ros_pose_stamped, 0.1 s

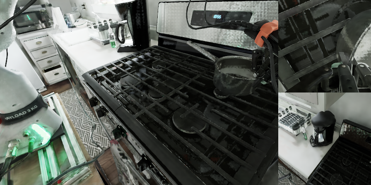R 594 -433 92, 9 25 -96, 36 90 26, 7. Camera 125 -504 361, 43 67 -61, 79 -61 -12
pose: {position: {x: 0.5941, y: -0.4329, z: 0.0922}, orientation: {x: 0.187, y: 0.973, z: 0.130, w: 0.022}}
gripper: {position: 0.0068}

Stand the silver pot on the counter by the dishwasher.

pose: {position: {x: 0.5941, y: -0.4337, z: 0.0962}, orientation: {x: 0.188, y: 0.973, z: 0.129, w: 0.022}}
gripper: {position: 0.0004}
